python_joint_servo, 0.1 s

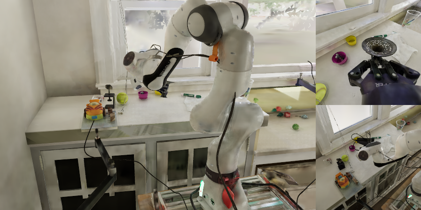R joints -9 -9 34 -137 -60 127 -67, 529 83 77, 48 -58 -66, -75 -66 3, 23. Camera -773 439 523, 91 -23 -36, -24 -97 0
arm.servo_j([-0.154, -0.153, 0.585, -2.395, -1.043, 2.222, -1.161])
arm.gripper.move(0.023)

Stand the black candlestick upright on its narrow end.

arm.servo_j([-0.158, -0.020, 0.670, -2.380, -1.333, 2.005, -0.834])
arm.gripper.move(0.000)
